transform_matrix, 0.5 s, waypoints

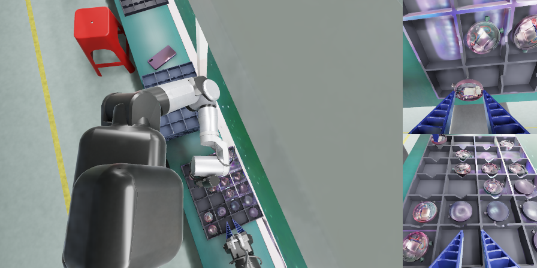R 310 -143 44, -27 77 -58, 93 36 5, 26. L 146 65 50, -20 -5 -98, 28 -96 0, 41. Camera 182 20 1007, 0 25 -97, 100 -1 0
right matrix: -0.249 0.931 -0.268 0.310 0.526 0.362 0.769 -0.143 0.813 0.050 -0.580 0.044; gripper: 0.026
left matrix: 0.940 0.275 -0.201 0.146 0.270 -0.961 -0.054 0.065 -0.208 -0.004 -0.978 0.050; gripper: 0.041

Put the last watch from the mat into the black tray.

right matrix: -0.244 0.932 -0.267 0.325 0.517 0.358 0.777 -0.146 0.821 0.052 -0.569 0.041; gripper: 0.025
left matrix: 0.923 0.331 -0.196 0.151 0.323 -0.944 -0.070 0.047 -0.208 0.001 -0.978 0.048; gripper: 0.030
